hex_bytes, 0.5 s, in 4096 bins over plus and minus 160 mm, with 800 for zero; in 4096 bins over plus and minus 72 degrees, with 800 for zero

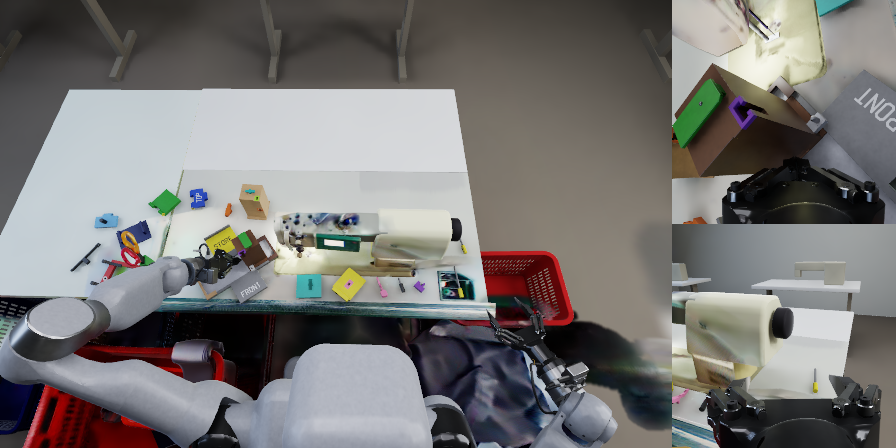R 432 982 225, -34 29 90, 94 1 35, 88. L -343 1133 419, 39 81 44, -9 51 -85, 0. Camera 1171, -2 90 44, 100 2 0

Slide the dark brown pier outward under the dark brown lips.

80080080080080080000084A7C083D800800800FFF
